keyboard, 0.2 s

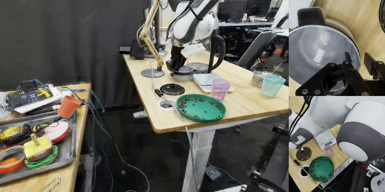R 163 309 810, -5 98 18, -79 8 -60, 31. Camera 350, 0 49 87, 100 1 0

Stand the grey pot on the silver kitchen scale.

> r1 x3
